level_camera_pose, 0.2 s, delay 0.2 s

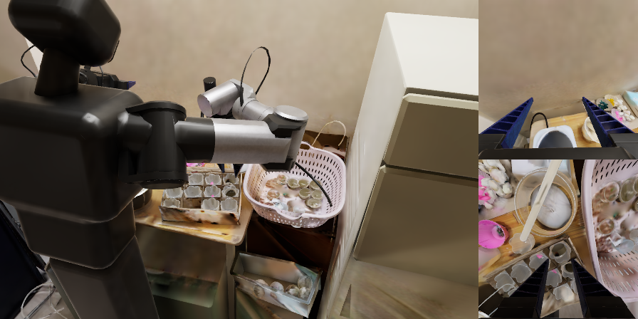R -32 753 886, 8 99 12, 86 0 -50, 47. L -422 570 1183, 41 30 86, 91 -2 -42, 103. Camera 840, 0 62 78, 100 0 0
R492688472508599512586500450047 L394643546541530586591498458103

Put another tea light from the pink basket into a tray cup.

R489671468503600507591500458080
